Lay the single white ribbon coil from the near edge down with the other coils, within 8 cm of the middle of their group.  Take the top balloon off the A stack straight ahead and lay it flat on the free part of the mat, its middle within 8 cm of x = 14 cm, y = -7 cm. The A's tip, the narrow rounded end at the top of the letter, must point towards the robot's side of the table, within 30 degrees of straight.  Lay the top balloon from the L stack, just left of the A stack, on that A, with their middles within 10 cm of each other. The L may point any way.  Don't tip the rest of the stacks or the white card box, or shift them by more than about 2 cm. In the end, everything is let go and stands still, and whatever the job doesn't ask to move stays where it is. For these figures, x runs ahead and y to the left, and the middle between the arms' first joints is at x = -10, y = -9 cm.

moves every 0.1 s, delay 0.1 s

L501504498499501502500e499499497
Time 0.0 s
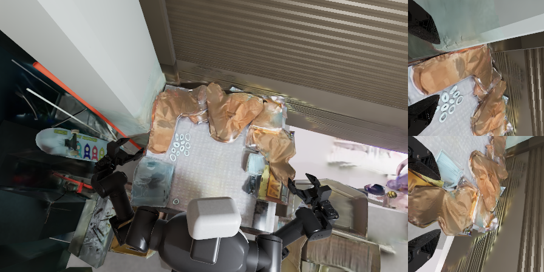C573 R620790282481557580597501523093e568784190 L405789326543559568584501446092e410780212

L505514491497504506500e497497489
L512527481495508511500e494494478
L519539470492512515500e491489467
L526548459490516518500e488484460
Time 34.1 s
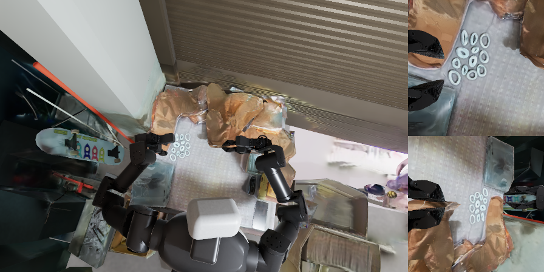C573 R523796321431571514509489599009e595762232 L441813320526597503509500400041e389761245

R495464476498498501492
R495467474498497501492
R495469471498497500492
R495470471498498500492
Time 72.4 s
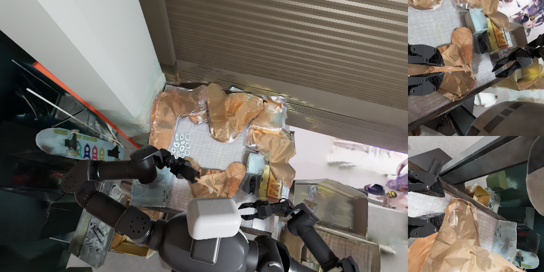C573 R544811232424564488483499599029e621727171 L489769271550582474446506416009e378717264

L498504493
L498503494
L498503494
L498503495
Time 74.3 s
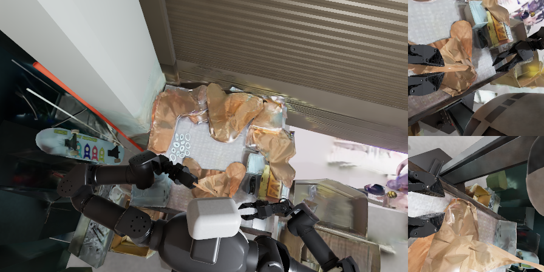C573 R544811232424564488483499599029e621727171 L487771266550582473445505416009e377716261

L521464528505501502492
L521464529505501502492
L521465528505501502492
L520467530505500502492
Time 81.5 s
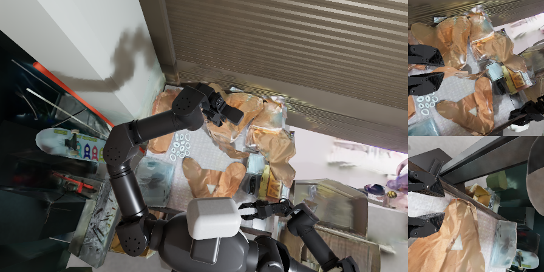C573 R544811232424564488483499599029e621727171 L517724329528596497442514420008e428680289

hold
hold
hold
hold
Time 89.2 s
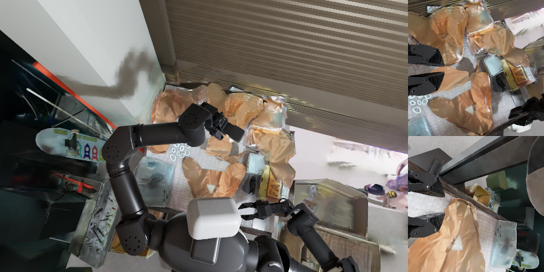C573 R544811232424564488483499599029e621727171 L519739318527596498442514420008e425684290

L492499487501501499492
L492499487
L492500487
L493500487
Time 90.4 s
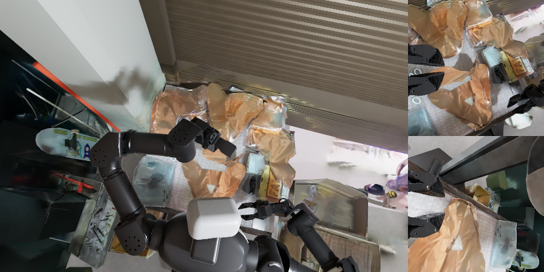C573 R544811232424564488483499599029e621727171 L511739306528596499442516420008e416685288

L496499494
L497499494
L497499495
L497500495
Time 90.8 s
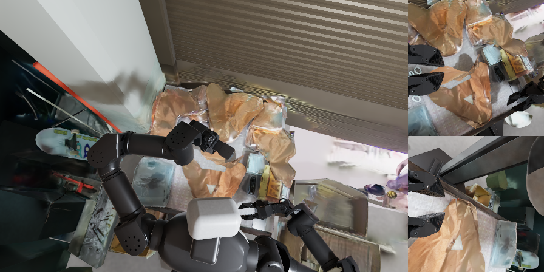C573 R544811232424564488483499599029e621727171 L510739303528596499442516420008e415685288

L497500496501500499492
L497500496
L497500496
L497500495
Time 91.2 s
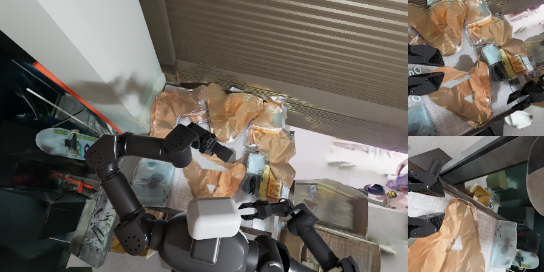C573 R544811232424564488483499599029e621727171 L509739301528596500442517420008e413685287

L497500495
L498500496
L498500496
L497500496
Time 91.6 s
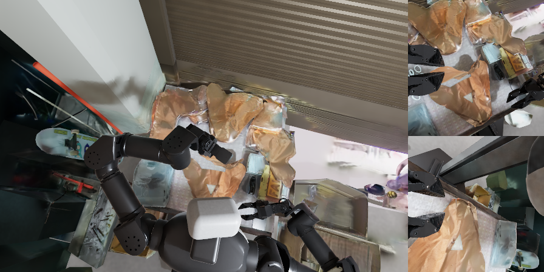C573 R544811232424564488483499599029e621727171 L508739300528596500442517420008e412685287

L497500496
L498500498
hold
hold
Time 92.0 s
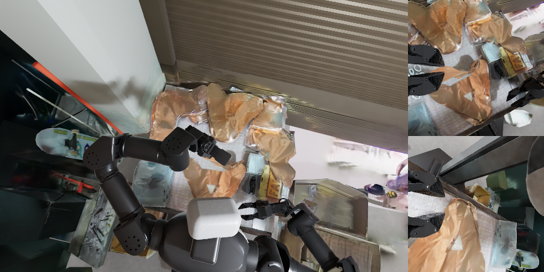C573 R544811232424564488483499599029e621727171 L507739298528596500442517420008e412686286

hold
hold
hold
L497502494499500499492
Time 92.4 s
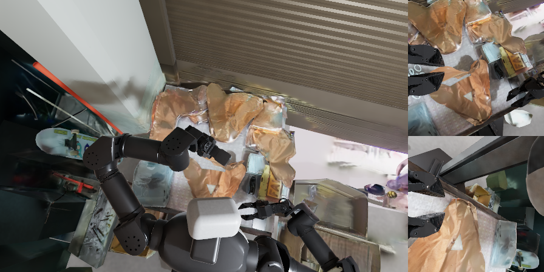C573 R544811232424564488483499599029e621727171 L507739298528596500442517420008e411686286

L495504489498499499492
L494505488498499499492
L494504488498499498492
L494504487498499498492
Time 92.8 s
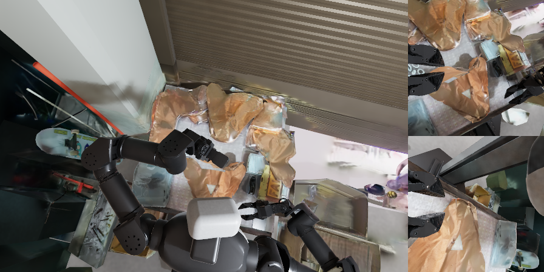C573 R544811232424564488483499599029e621727171 L505741294530595498443516419008e409687286

L494504487498499498492
L494504487498499498492
L495503491
L495503491498499499492
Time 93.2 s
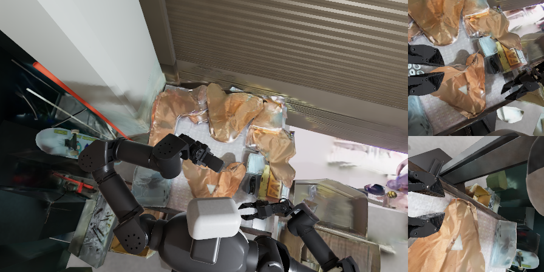C573 R544811232424564488483499599029e621727171 L503742290532595496445515418008e406690285

L494505489
L494505488498499499492
L494505487498499498492
L494505488498499498492
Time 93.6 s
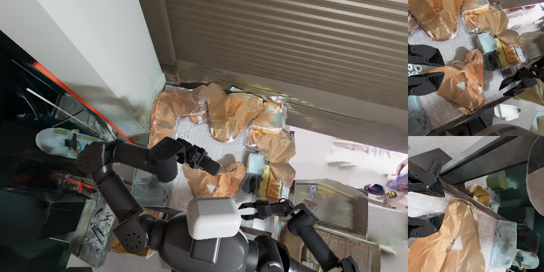C573 R544811232424564488483499599029e621727171 L501744286534594494446514417008e404692285

L493505488498499498492e489500493
L494505488498499498492e489498492
L495503493
L495505493498499499492
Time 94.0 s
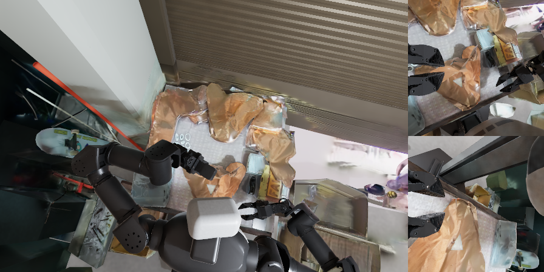C573 R544811232424564488483499599029e621727171 L498746280537593492448513415008e399693282

L495507491
L494509490498499499492
L493509490498499499492
L493509490498498499492e488502491
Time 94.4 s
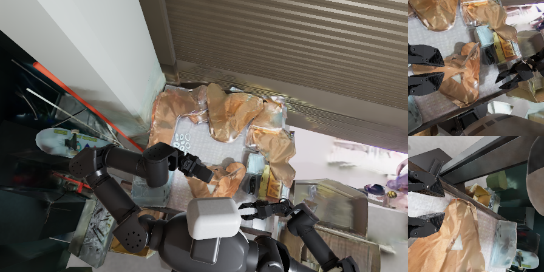C573 R544811232424564488483499599029e621727171 L496749277538592490450511414008e396695280

L494509490498499498492e487501490
L493509491498499498492
L494508493
L495509493
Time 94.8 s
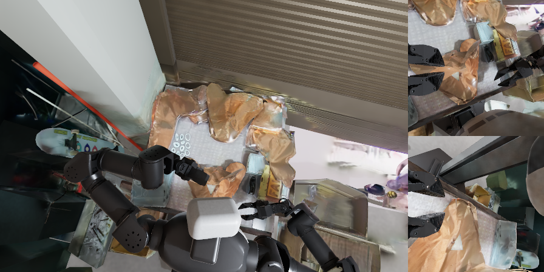C573 R544811232424564488483499599029e621727171 L493753273540591488452510413008e391697277

L495510493499499499492
L494512492498499499492
L494512493498499499492
L494513493498499499492
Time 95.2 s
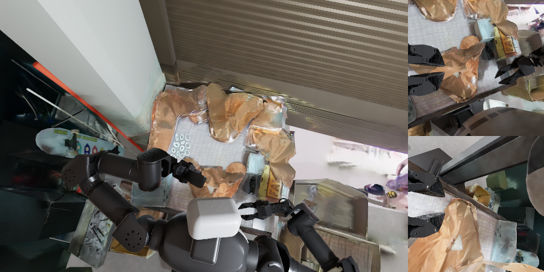C573 R544811232424564488483499599029e621727171 L491756271542590488453510412008e388699275

L494513493498499499492
L494513492498499499492
L496510494
L496510494498499499492
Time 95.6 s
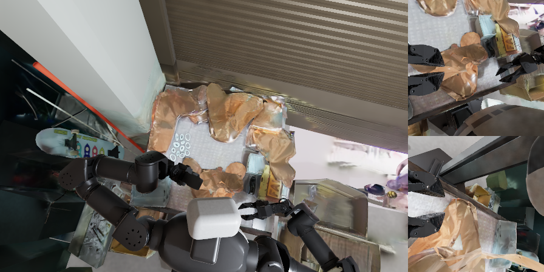C573 R544811232424564488483499599029e621727171 L489761268543589486454508411008e384703271

L496511494
L494514493498499499492
L494514493498499499492
L494514493498499499492
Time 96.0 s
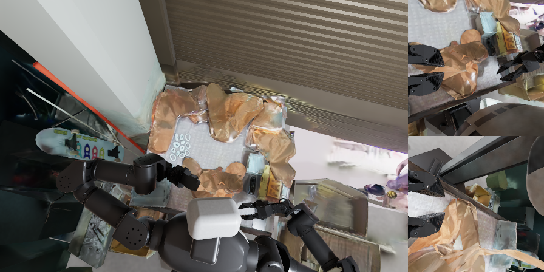C573 R544811232424564488483499599029e621727171 L487766266545588485456508411008e381705267

L495513493498499499492
L495513493498499499492
L496511494
L496511494498499499492
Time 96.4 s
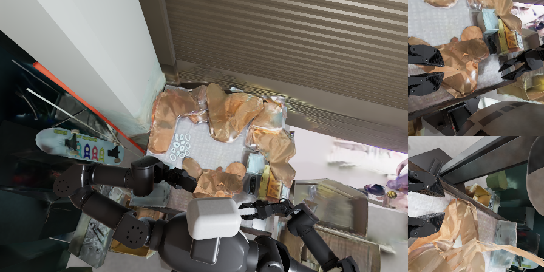C573 R544811232424564488483499599029e621727171 L485771264547587484457507410008e377708263

L496513495
L495515494
L495515492
L496514493499499500492
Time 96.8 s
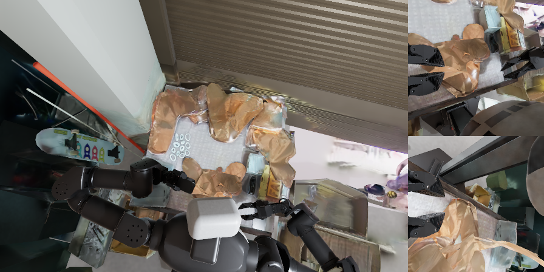C573 R544811232424564488483499599029e621727171 L484775263548587484458507409008e375710259

L496514493
L496514493
L497511494
L497511494498499499492
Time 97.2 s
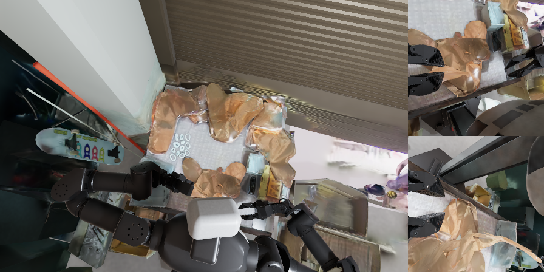C573 R544811232424564488483499599029e621727171 L482781261548587485459507409008e373712255

L497513495
L496515494
L497515493
L497515493
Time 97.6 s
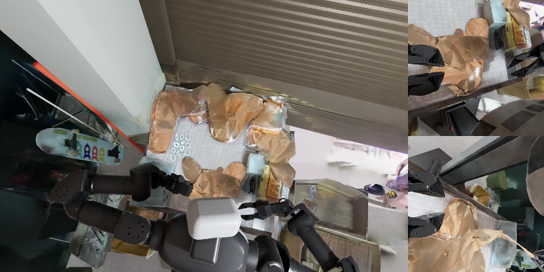C573 R544811232424564488483499599029e621727171 L481786260549586485460506409008e371713252

L496515493499499500492
L496514494
L497511494
L498510495499500499492
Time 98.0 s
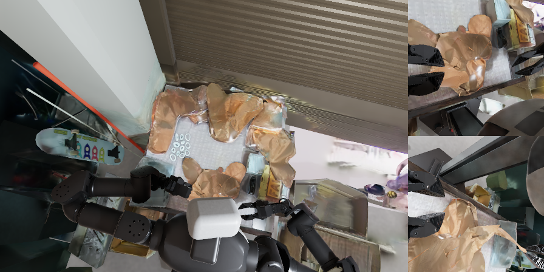C573 R544811232424564488483499599029e621727171 L479791258549586485461506408008e370715250

L498510496
L497511496
L497510497498499500492
L498509497
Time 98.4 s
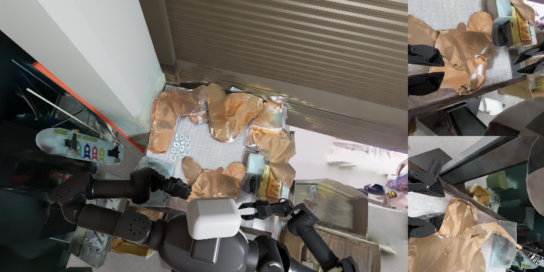C573 R544811232424564488483499599029e621727171 L479795257550585485461506408008e370715248

L498508498
L498506498
L498506498
L498506498
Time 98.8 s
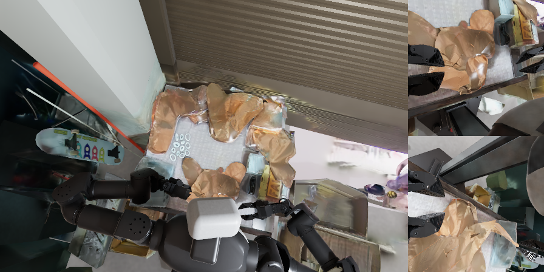C573 R544811232424564488483499599029e621727171 L478798256550585484461506408008e369716247

L499506498
L499505499
L499505499500499500492
L499505499
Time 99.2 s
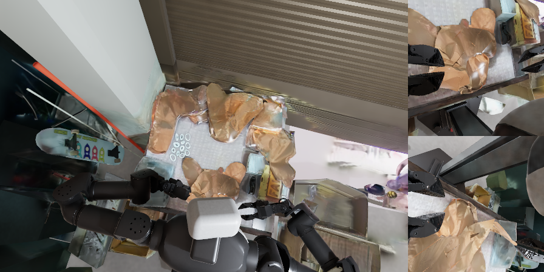C573 R544811232424564488483499599029e621727171 L478799256550585484462506408008e369716247

L498506498
L499506498
L498506498
L499505498
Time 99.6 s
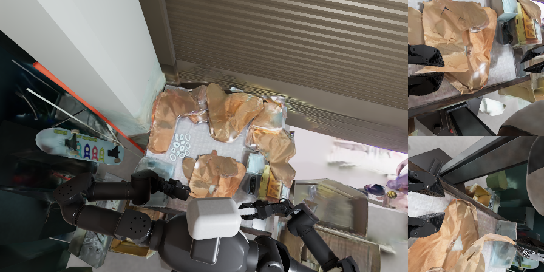C573 R544811232424564488483499599029e621727171 L477801255550585485462506408008e369717246

L499505498
L499503499
hold
hold
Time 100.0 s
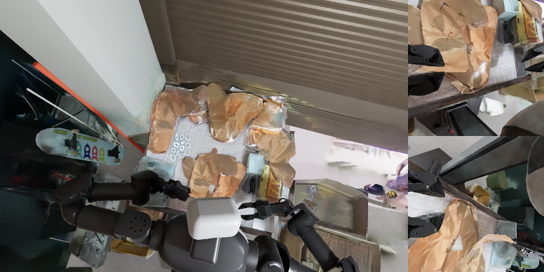C573 R544811232424564488483499599029e621727171 L477803255550585485462506408008e369717246

hold
hold
hold
L500504495499499499492
L499508491
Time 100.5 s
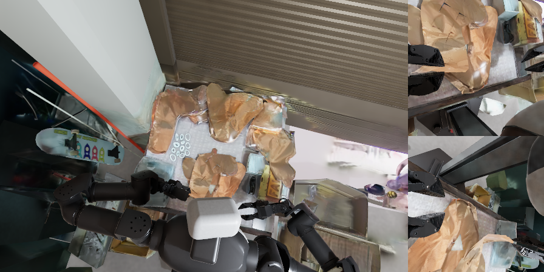C573 R544811232424564488483499599029e621727171 L477803255551585485462506408008e369717246

L498510488498499499492
L499510487
L499510488498499499492
L499509487
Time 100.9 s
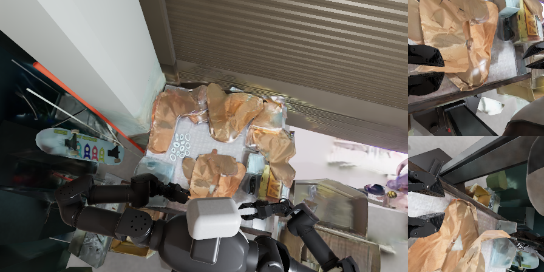C573 R544811232424564488483499599029e621727171 L477807250552584484463505407008e368717244

L498510488498499500492
L499506491
L500507492
L501509492500499499492
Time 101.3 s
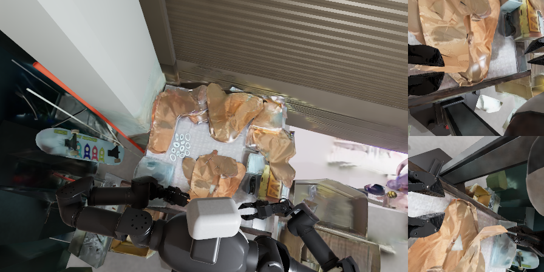C573 R544811232424564488483499599029e621727171 L476810247552583483464503407008e368718243

L500510488
L499511488498499499492
L500511488
L499512489498499499492
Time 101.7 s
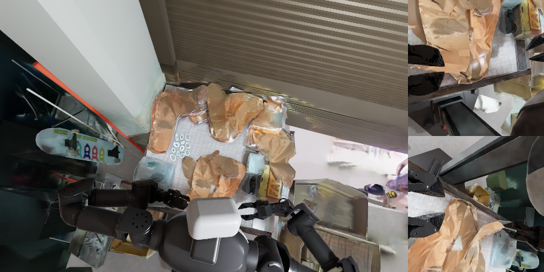C573 R544811232424564488483499599029e621727171 L476814243554582483466503406008e368719243

L500511488
L499507493
L500507494
L501511494
